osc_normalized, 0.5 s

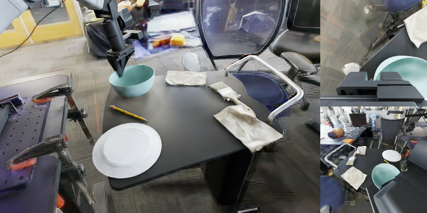R 368 292 48, 14 -4 -99, 52 -85 11, 6. Camera 338 -426 422, 20 76 -62, 95 -31 -7

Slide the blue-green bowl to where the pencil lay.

[0.030, 0.022, 0.017, 0.001, 0.006, -0.008, 1.00]
